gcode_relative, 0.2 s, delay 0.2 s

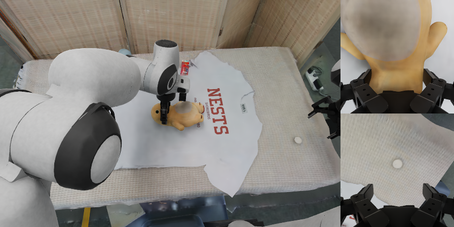R 344 -582 144, -9 20 -98, -92 -40 0, 85. L 495 -31 49, -27 5 -96, -94 20 27, 84. Camera 94 -10 844, 45 -5 -89, -10 -99 0

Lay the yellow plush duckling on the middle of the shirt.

T1 G91 G1 X0.0 Y0.0 Z0.0 A0.0 B0.0 C0.0 S85.0
T2 G91 G1 X8.6 Y-2.3 Z32.9 A0.0 B0.0 C0.0 S85.0
